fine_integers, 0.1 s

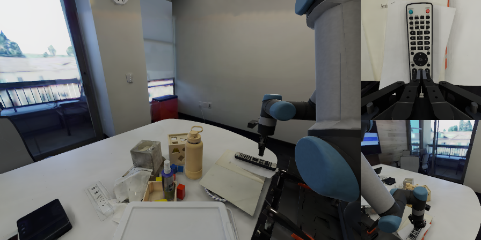R 316 -320 118, -3 12 -99, -1 -99 -12, 1. Camera 229 449 563, 59 -72 -36, -78 -63 -2
31592,-32011,11804,-30208,169,389,124

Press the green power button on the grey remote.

38718,-30902,10725,-29029,363,3905,40
